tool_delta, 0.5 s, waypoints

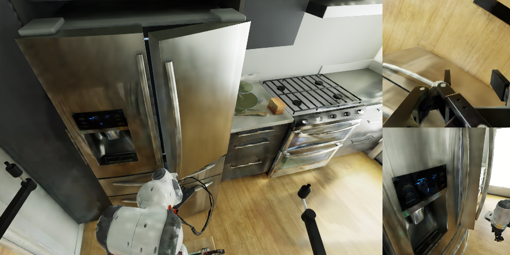R -62 1094 540, 26 96 9, -72 25 -65, 55. Camera 1097, 0 68 73, 100 0 0

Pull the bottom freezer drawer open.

R398552578523504459501
